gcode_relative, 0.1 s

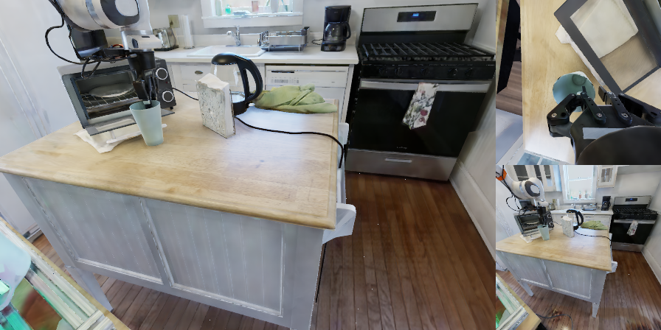R 538 141 109, -10 -6 -99, 86 49 -12, 36. Camera 25 -564 383, 70 47 -53, 53 -85 -5

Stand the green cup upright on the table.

G91 G1 X-0.3 Y0.3 Z0.3
